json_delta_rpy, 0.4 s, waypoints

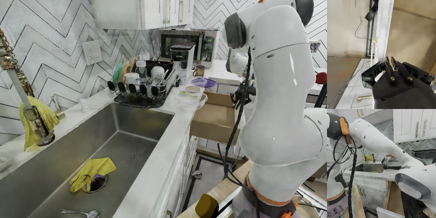R 402 -467 -79, 13 12 -98, 74 65 17, 14. Camera -62 405 425, 72 -48 -51, -55 -83 0

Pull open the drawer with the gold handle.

{"arm": {"position": {"x": -0.7, "y": 0.0, "z": 5.8}, "rotation": {"roll": 0.1, "pitch": 0.1, "yaw": -0.5}}}
